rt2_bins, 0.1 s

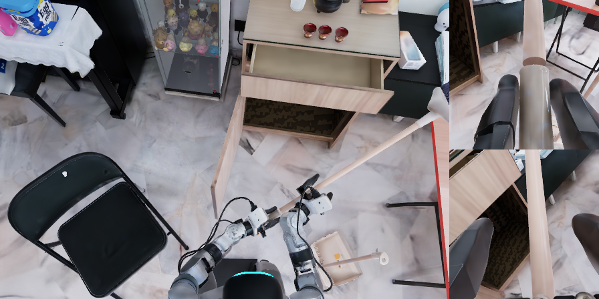R 351 -269 860, 69 -68 -26, -72 -58 -38, 64. L 278 -134 766, 41 -88 -25, -87 -46 18, 22. Camera 75 39 1869, 37 1 -93, 0 -100 -1

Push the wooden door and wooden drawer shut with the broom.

0 130 128 124 128 128 128 21 128 128 128 128 128 128 255
